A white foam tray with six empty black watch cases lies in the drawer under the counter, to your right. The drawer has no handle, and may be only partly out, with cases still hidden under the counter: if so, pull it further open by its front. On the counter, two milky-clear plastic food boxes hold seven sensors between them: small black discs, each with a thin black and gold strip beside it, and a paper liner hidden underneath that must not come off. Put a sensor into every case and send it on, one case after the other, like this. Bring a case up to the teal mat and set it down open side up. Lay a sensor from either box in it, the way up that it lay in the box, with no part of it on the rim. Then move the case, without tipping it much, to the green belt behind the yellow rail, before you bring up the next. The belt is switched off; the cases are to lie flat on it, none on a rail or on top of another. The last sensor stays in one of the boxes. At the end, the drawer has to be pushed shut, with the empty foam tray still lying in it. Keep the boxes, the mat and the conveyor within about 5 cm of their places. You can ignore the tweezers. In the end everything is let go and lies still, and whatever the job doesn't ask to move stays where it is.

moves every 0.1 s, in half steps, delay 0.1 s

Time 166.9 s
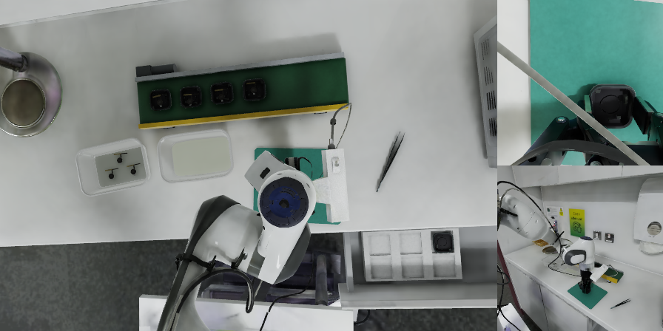C600 R491727233500600500508500400047e455601138

R499502498500500500518
R500502500500500500512
R500480500
R500458500
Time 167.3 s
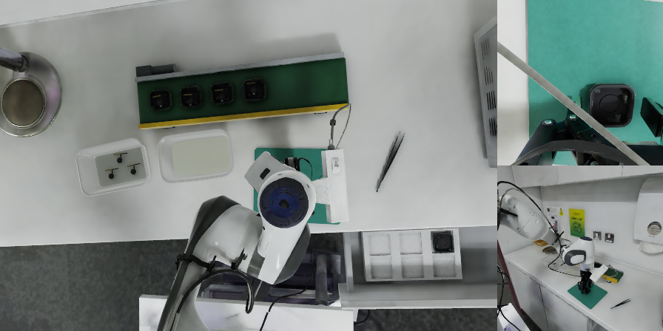C600 R491727233500600500508500400065e455601136

R483418501500506500500
R467382500499514498500
R418384505498536497466
R374400507498556497466
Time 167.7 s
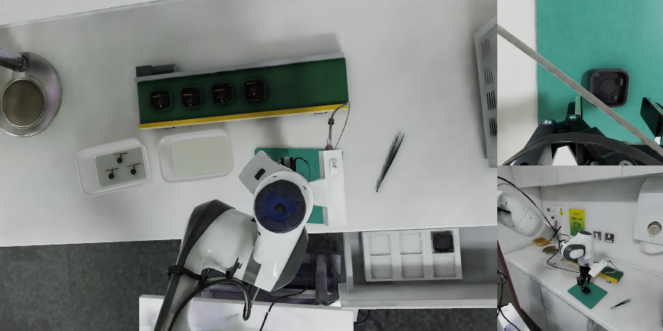C600 R486714233498600501502501400062e455599131

R335444509496572495469
R321480510495580494478
R319506508494584495487
R324518507494586495500
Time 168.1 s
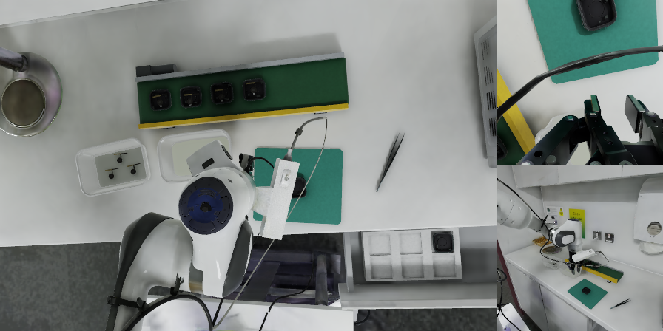C600 R458706236497600502467501406030e452597124

R328520509495586494500
R329520514495588494500
R325522519496588495500
R322522529496588495500
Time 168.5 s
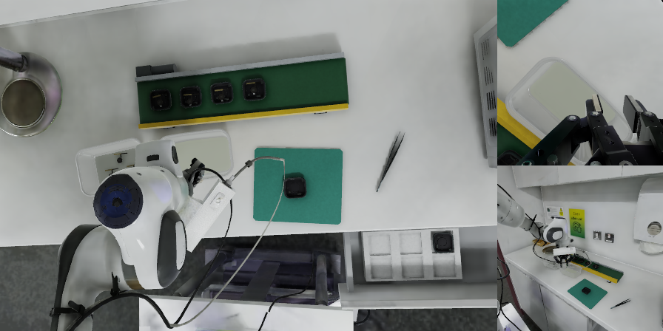C600 R430707234498600500431499427030e448598125

R329524536498584497500
R334524540498580497500
R358524539498570497500
R380524537498560497500
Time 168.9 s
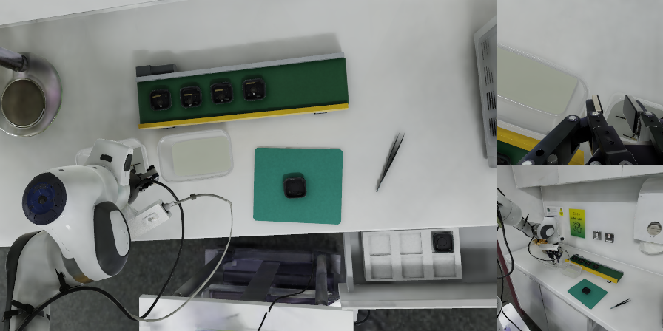C600 R405708236499600501409499458030e443599130

R414522533498546497500
R440520531498534497500
R467516526498524497500
R484514522498516497500
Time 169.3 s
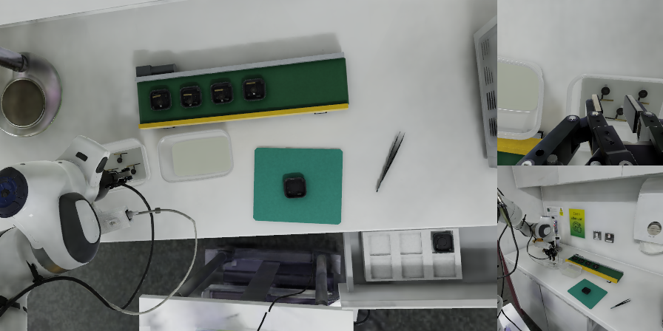C600 R394709238498600501403499474030e439601134

R493514518498510497500
R494514515498508497500
R495514514496506495500
R495514514496506495500
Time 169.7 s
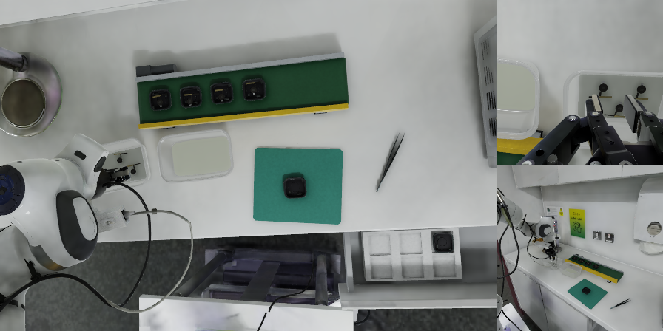C600 R393710239498600501403499477030e438601136

R496514511496504495500
R497510510
R501504504
R505500504
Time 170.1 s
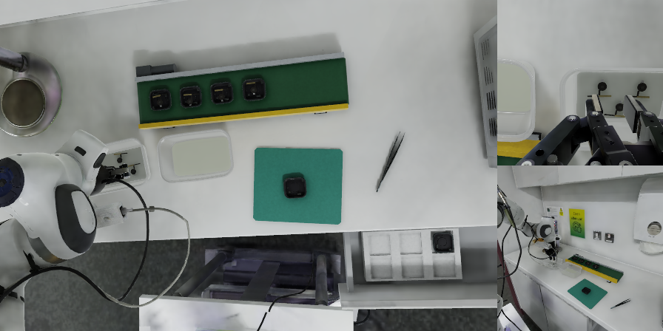C600 R392712240499600499402499479030e437602138

R506496501
R507496499
R505496496
R503498498
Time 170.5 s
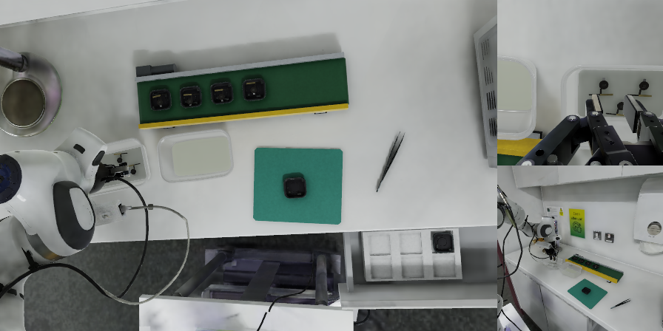C600 R393711241501600499402500479030e437602139

R502498496
R502498496
R502498496
R502498496
R502498496
R502498496
R502498496
R502498496
R502498496
R502500496
R502502496
hold
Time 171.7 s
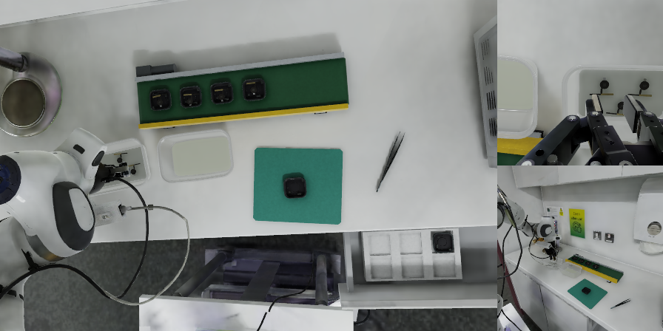C600 R393711240501600500402501479030e437602138

hold
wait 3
R497514502
R497528502
R494550505
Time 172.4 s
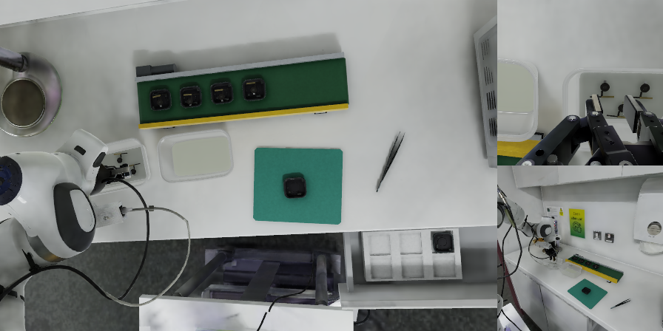C600 R393712239501600499402501479030e437602138

R492568509
R490578513
R488582514
R489568516
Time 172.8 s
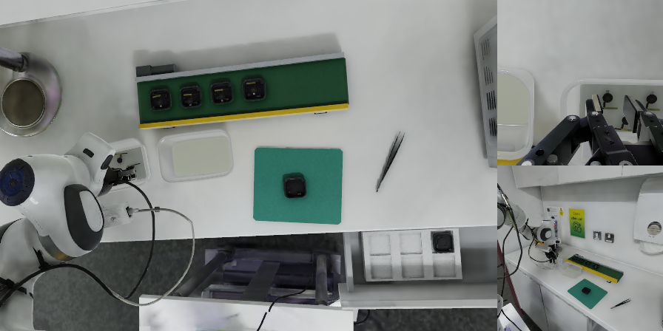C600 R394720238501600498402501478031e436603140

R488554517
R489536519
R491526517
R489518516
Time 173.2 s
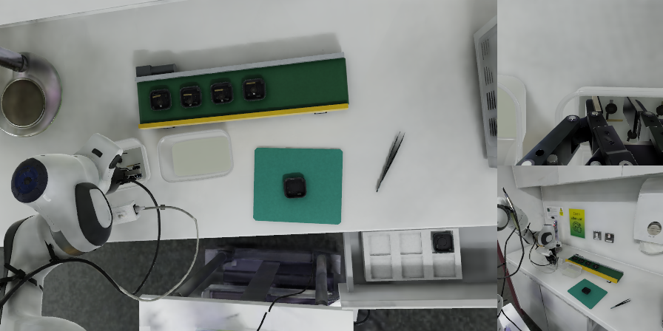C600 R393725238501600498402501478031e435605143

R489516516
R491514515
R491514515
R491514515
R491514515
R493514513
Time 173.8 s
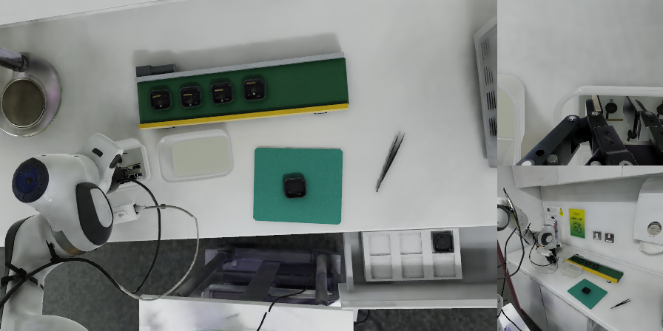C600 R393726239501600499402501478031e435605143

R493510511
R495504506
R495500504
R495496504
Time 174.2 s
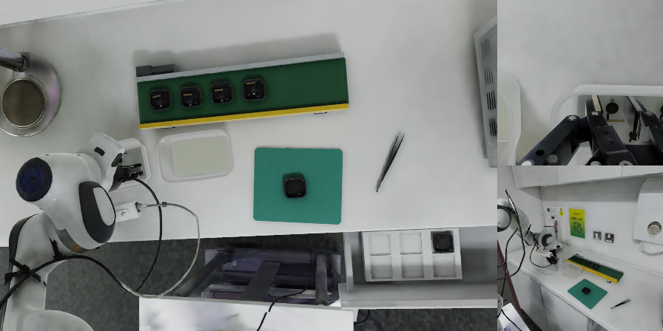C600 R393728240501600500402501478031e434606145

R495494504
R497496502
hold
hold
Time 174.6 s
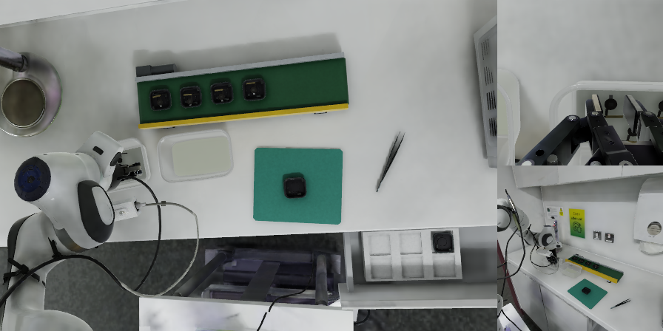C600 R392727241500600500402500478031e434606145

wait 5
R502504499498502501493
R502512499498502501493
R502512499498502501494
R502510499
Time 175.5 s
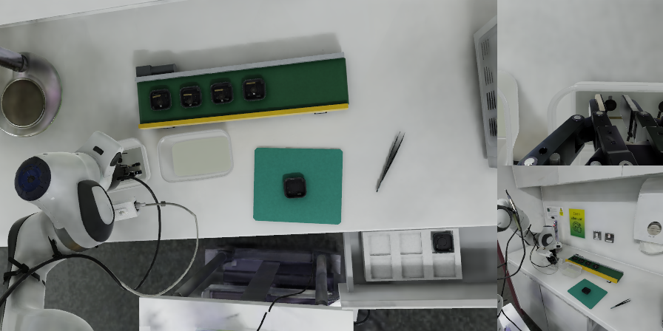C600 R392728240501600500402501479023e434606145

R502508499
R502508499
R502508499
R502508499
R502508499
R502508499
R502508499
R502508499
R502508499
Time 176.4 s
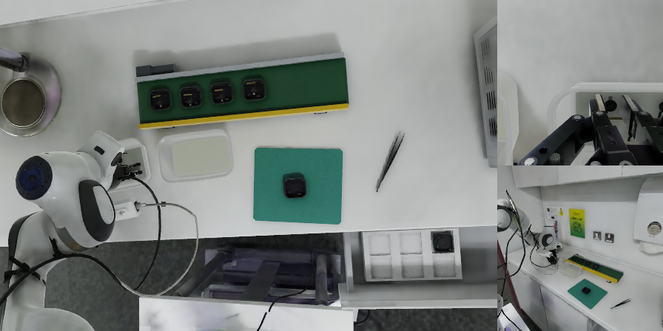C600 R392728240500600500402500480023e434606145

R502508499
R502506499500498500477
R502504499500498500477
R502504499500498500480
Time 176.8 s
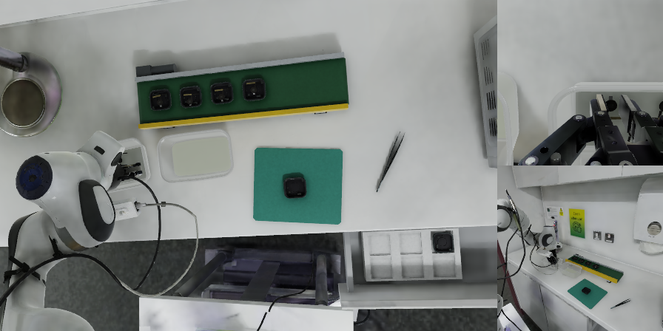C600 R392728241500600500402500480012e434606145

R498504497500498500488
R498498497500498500488
R498494497500498500488
R498478497
R498462497
R498430497
R499398496
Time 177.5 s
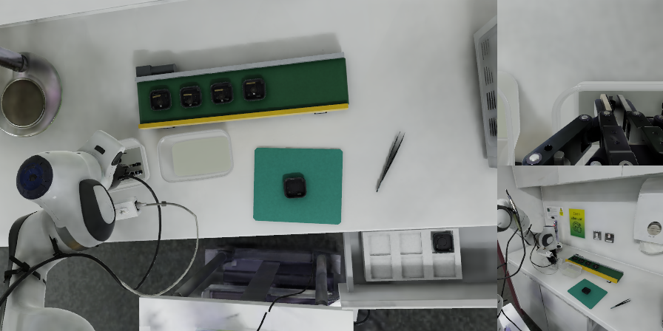C600 R392727241500600500402500480012e434605144

R508366494
R517348489
R569374482500500500490
R618408477500502500490
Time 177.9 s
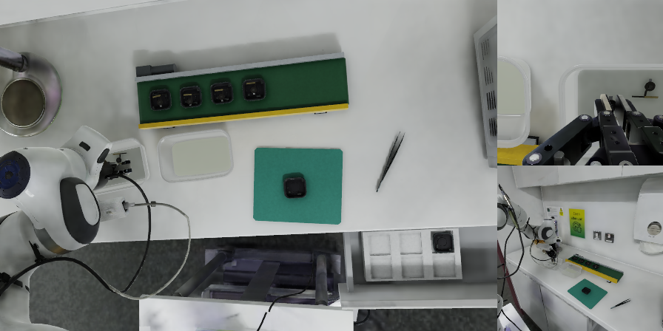C600 R393711242500600500402500481012e437603140

R663448472500502500490
R688478466500502500490
R695492458500502500490
R688494456501502502490
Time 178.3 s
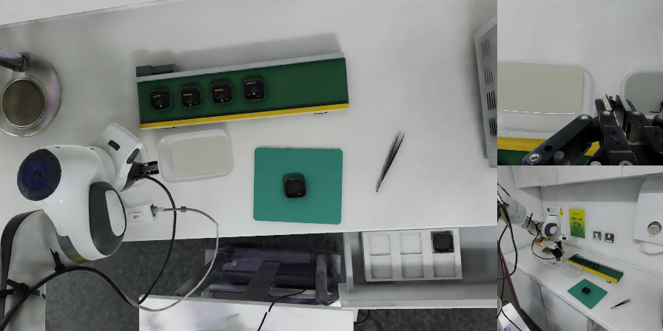C600 R418708241501600498401500485012e443600133

R682492458504502502490
R679492463506500501490
R677498464508500501490
R677504467507500499490
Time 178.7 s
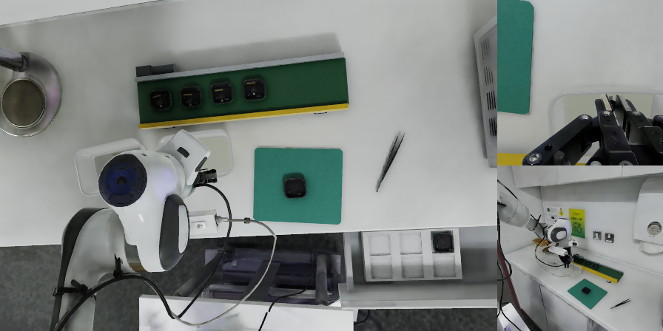C600 R446710237499600497401499489012e449599129

R677514467507500499490
R674522469506498498490
R662530474506498498490
R648536479506498498490
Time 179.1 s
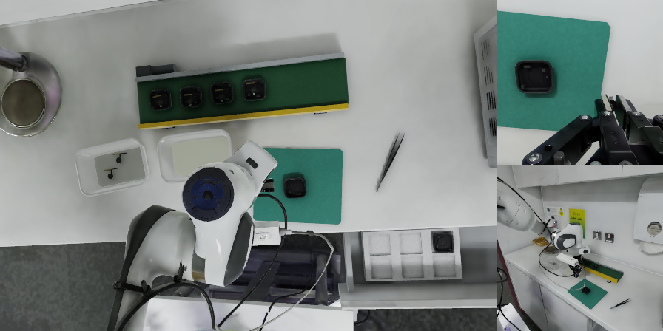C600 R473714233499600497400499493012e453598129

R616542486506496498490
R591548493506496498490
R552542498504496499490
R524536502504496499490
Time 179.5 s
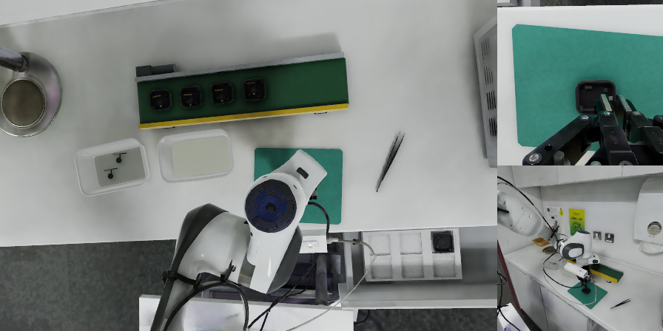C600 R489721230500600498400500494012e455599132

R508518504504494499490
R502504506506494501490
R499494506506494501490
R499488506507494502490
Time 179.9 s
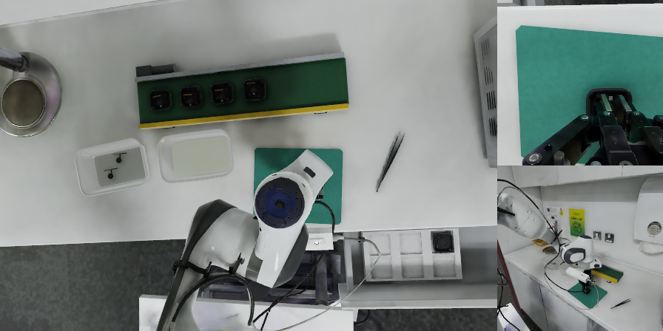C600 R490725230501600497400500494012e455600135

R499488506506496501490
R499488506506496501490
R500488503506496501490
R499490498
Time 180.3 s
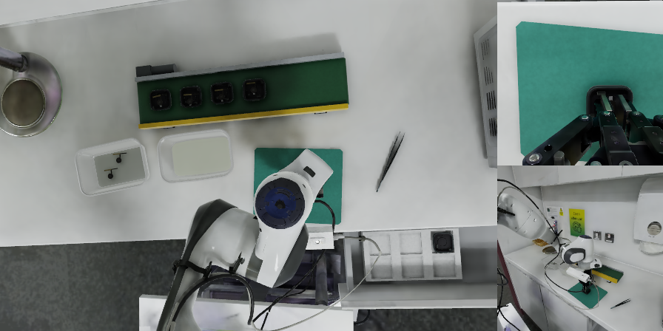C600 R490725232501600499400500493012e455600135

R498490497
R495492494
R494496495
R495498494
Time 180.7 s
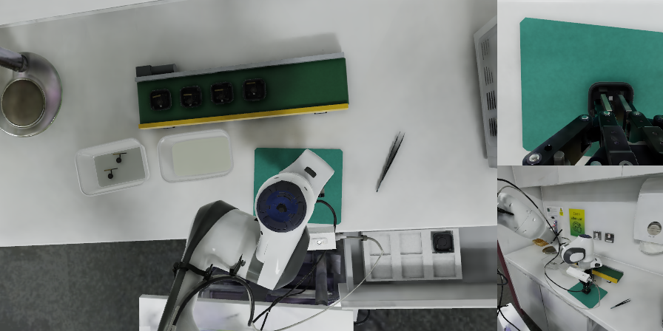C600 R490723232500600500400500492012e455600134

R498500497
hold
hold
hold
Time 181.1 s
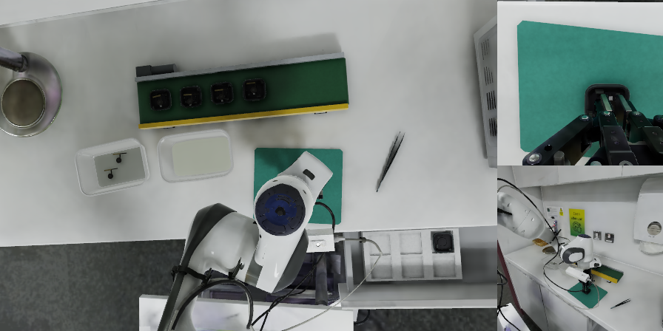C600 R490723231500600500400500492012e455600133

hold
R499504498500504500490
R499508496500508500490
R499516496500508500490
R498520497499508498490
R499518498499506498490
R500514503497506500490
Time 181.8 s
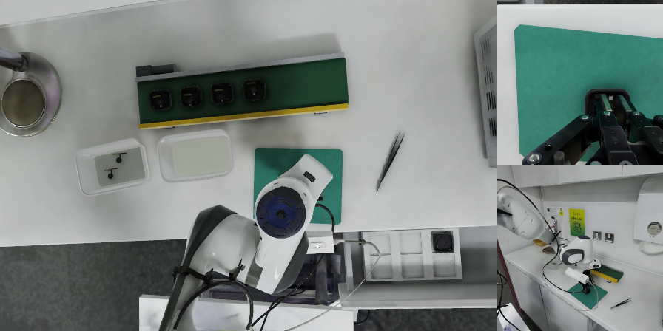C600 R490725230500600500400500493012e455600133

R501510504497506500490
R502508506
R502508506
R502508506
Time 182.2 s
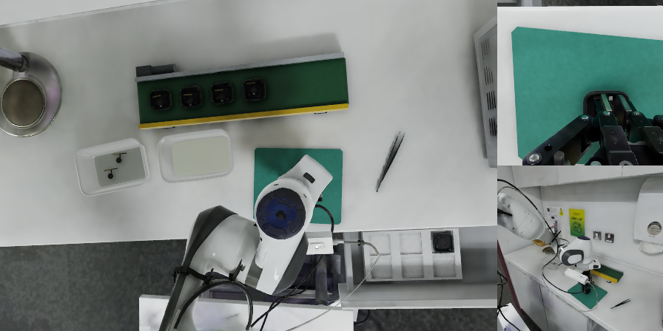C600 R489725230499600500400499493012e455600134

R502508506499504498514
R502506506499504498506
R501504507499502498506
R502502506
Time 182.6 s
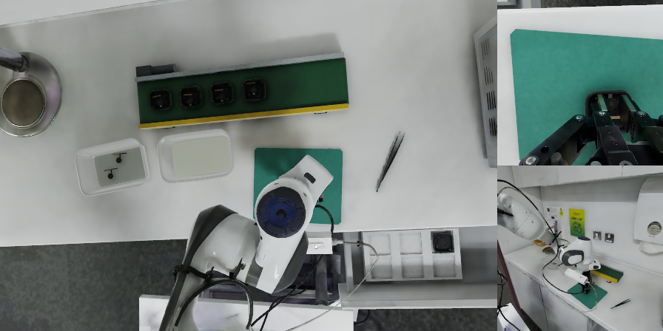C600 R490726230500600500400500495018e455600134

R501488504
R502472506
R503468508
R506466508
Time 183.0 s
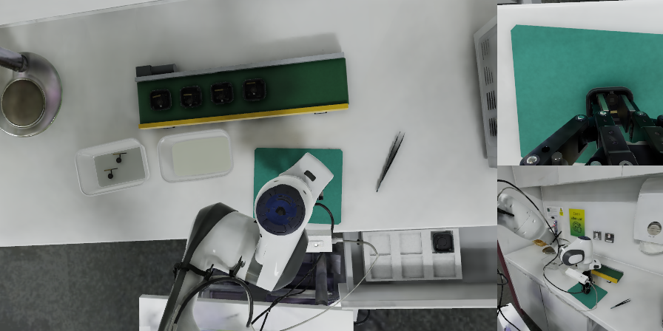C600 R490725232500600501400500496018e455600135

R503472500497498500540
R501480494496498501540
R500486490496498501540
R500488487496498501536
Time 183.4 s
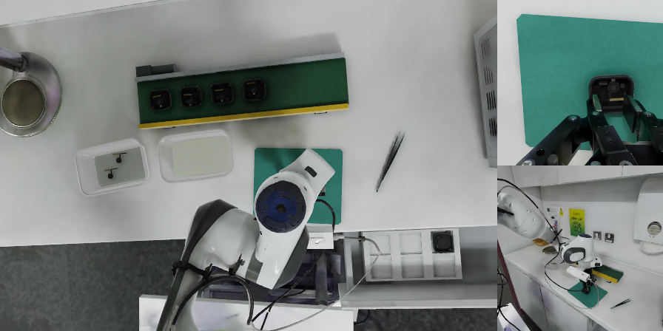C600 R490723233500600502400500496038e455600135

R500488487496498501526
R500488487496498501517
R501488489496498501509
R501490492
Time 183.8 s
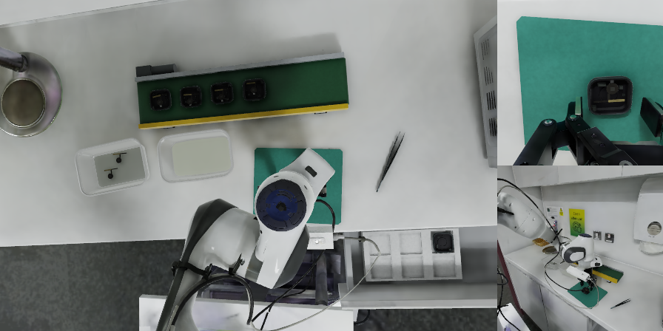C600 R490723233500600500400500496064e455600135

R502492493
R504494495
R504496495
R502498496
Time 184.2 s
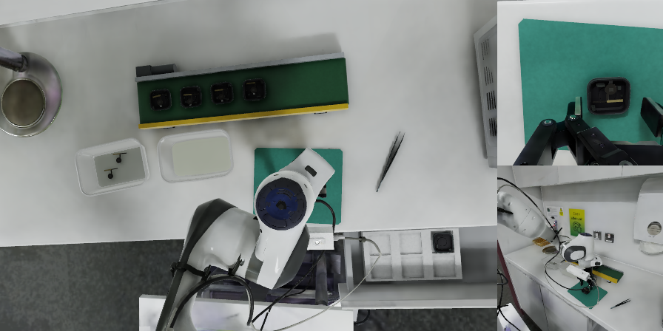C600 R490721232500600499400500495065e455600134

hold
hold
R499504498
R499504498
R499504498
R499504498
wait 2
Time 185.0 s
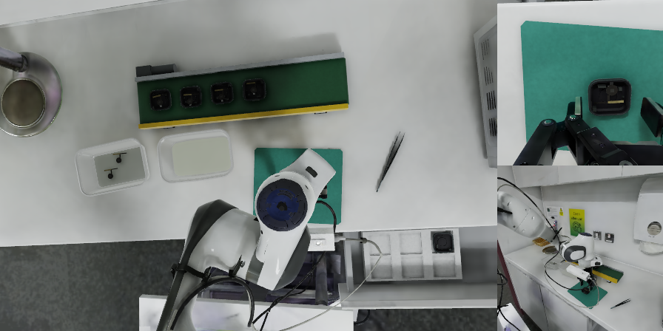C600 R491722232500600499400500495065e455600134

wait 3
R498516501502496499500
R498530501503492500500
R497538502503492500500
R499540506503494500500
R500532510
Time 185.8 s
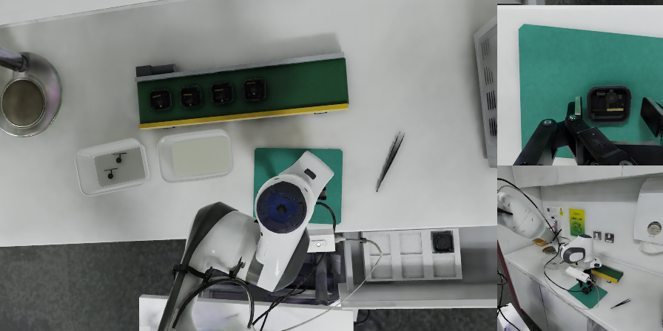C600 R490725230500600498400500492065e455600134

R501524514
R499516516
R498512517
R498512517
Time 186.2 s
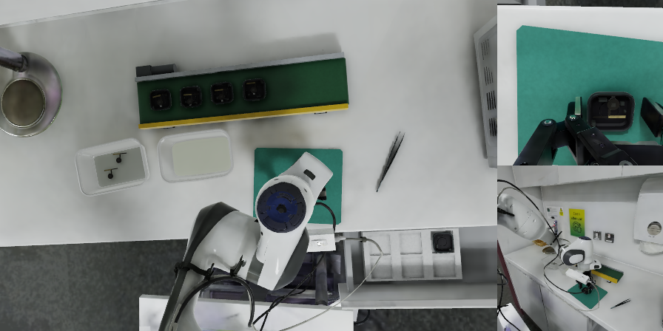C600 R490726230500600498400500491065e455600135

R498512517
R500510513
R502508509
R502504506
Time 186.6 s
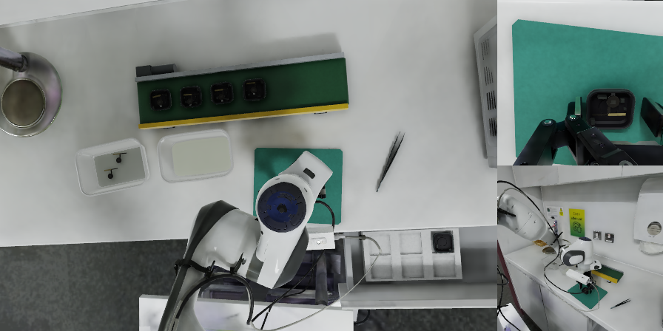C600 R490728231500600500400500491065e455601136

R502500506
R501496504
R501496504
R500496503
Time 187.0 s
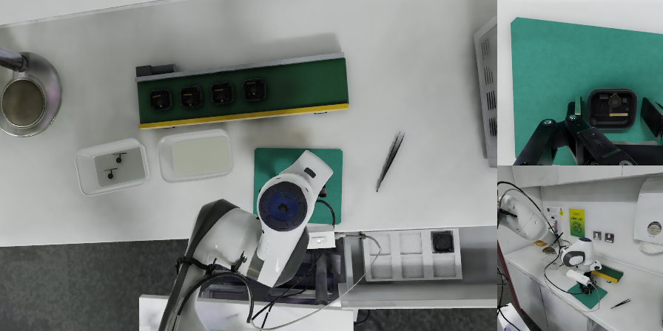C600 R490728232500600500400500491065e455601137

hold
hold
hold
hold
R500500497499500498460
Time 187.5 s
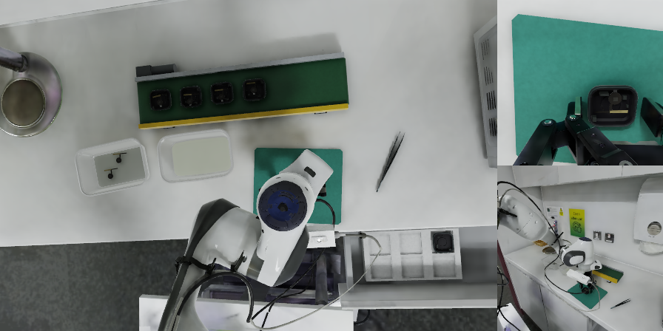C600 R490728232500600500400500491065e455601137

R500500497499500498460
R500500497499500498460
R500500497499500498460
R500500497499500498460
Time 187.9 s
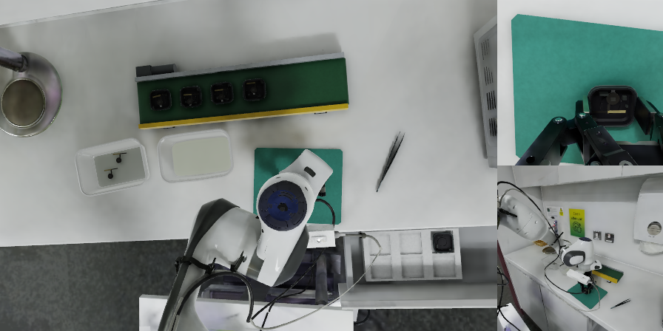C600 R490728232500600500400500491050e455601137

R500500497499500498460
R500500497499500498460
hold
hold
hold
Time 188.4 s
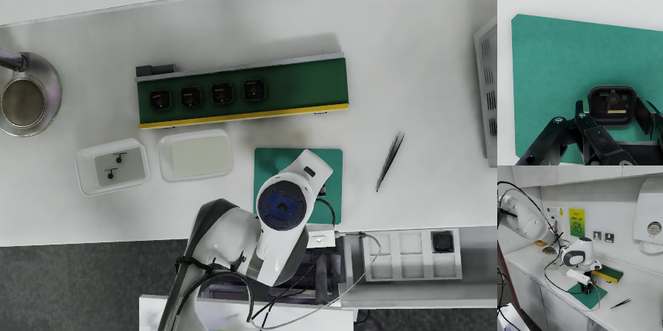C600 R490728232500600500400500491050e455601137

hold
hold
hold
hold
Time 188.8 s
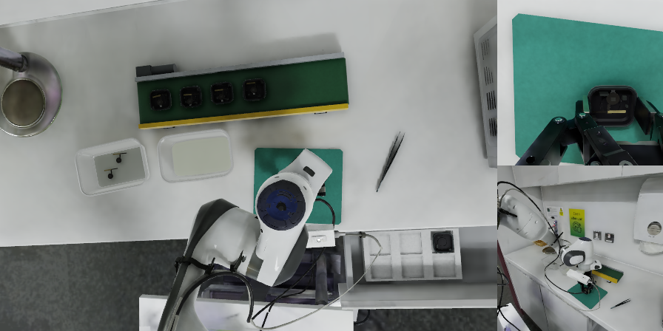C600 R490728232500600500400500490050e455601137

hold
R499482498
R499462498
R498426514
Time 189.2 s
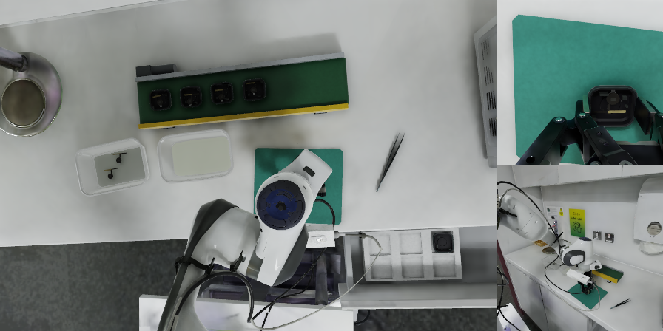C600 R490727232501600499400501491050e455601136

R496394528
R492390572
R486398607
R483434645
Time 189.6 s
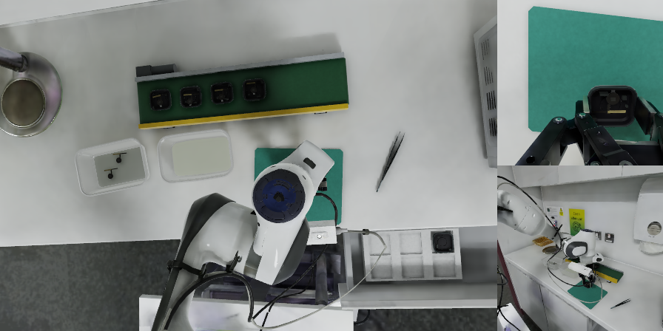C600 R491713238501600500400501491050e455601137

R481468674
R481498694
R485514706
R487524699
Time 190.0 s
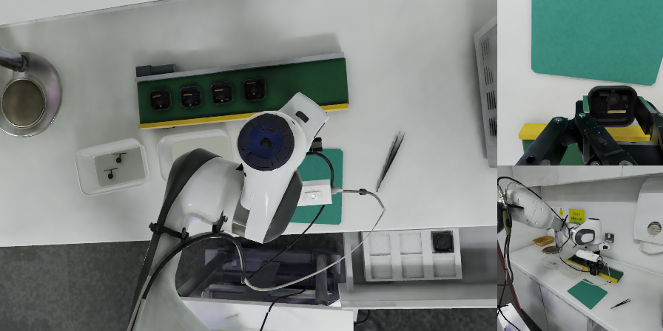C600 R488707260502600500400502491050e454607150

R490526690498502504490
R493542652
R497554621
R498552580502500506490
